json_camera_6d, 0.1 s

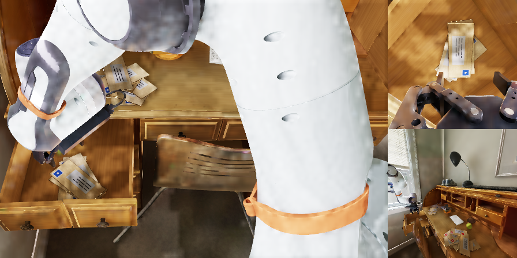R -332 66 865, -13 64 76, -59 56 -57, 88. Camera 713, 11 -64 -76
{"arm": {"position": [-0.332, 0.066, 0.865], "rotation": [0.794, 0.524, -0.308, -0.594, 0.565, -0.573], "gripper": 0.088}}

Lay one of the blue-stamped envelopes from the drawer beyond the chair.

{"arm": {"position": [-0.334, 0.069, 0.871], "rotation": [0.793, 0.526, -0.306, -0.596, 0.567, -0.569], "gripper": 0.088}}
